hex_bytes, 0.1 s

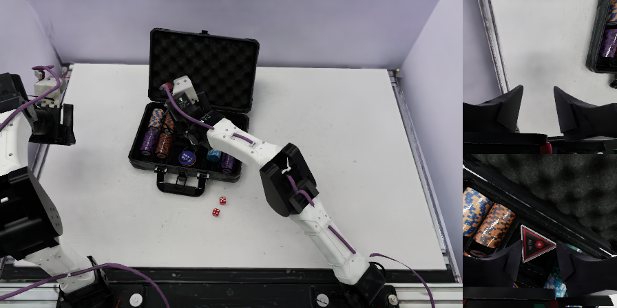R -93 899 669, -12 59 80, 93 -22 30, 60. L -428 803 538, 7 83 56, 99 -1 -11, 57. Camera 954, 1 85 52, 100 -1 0

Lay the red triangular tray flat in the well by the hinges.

800800800800800800BB2800800800800800800608
